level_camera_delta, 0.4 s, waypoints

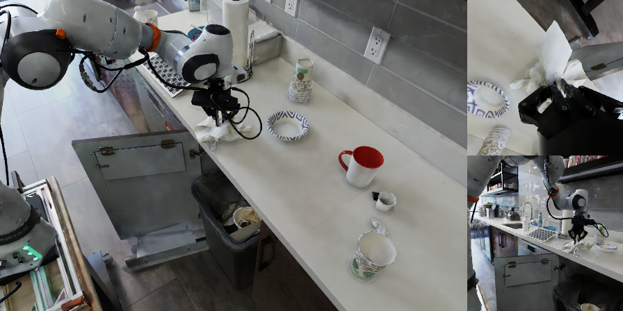R -41 768 849, 1 100 1, -97 0 25, 20. Camera 832, 0 74 67, 100 -1 0

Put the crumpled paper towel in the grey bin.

R484444489498499501480
